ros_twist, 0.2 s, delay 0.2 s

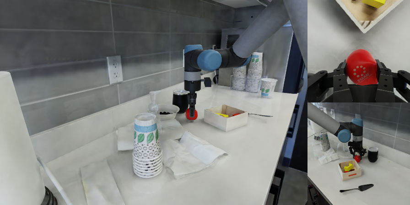R 614 -110 47, -1 0 -100, -65 76 1, 42. Camera 80 529 368, 75 -58 -31, -62 -78 -4

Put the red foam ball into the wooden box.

twist: {linear: {x: 0.000, y: 0.000, z: 0.034}, angular: {x: 0.00, y: 0.00, z: 0.00}}
gripper: {position: 0.002}
